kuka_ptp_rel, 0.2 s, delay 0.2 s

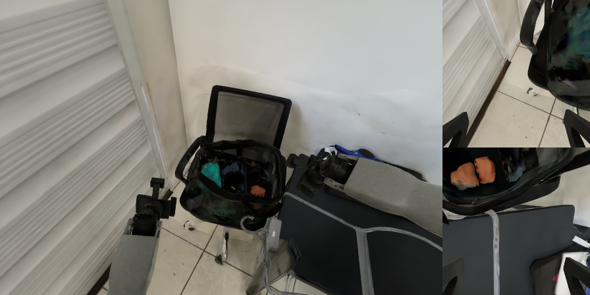R joints -53 -57 78 98 -35 -51 6, 629 -255 199, 50 4 -86, 75 -52 41, 89. L joints -6 9 -1 -98 0 41 1, 589 282 112, 77 6 -64, -4 -99 -14, 89. Torso joints -240. Base. Head 0 47. Camera 158 62 849, 69 -1 -72, -1 -100 1

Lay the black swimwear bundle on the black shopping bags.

SET_base({forward 10.0, left -0.7, turn_left 0.86})
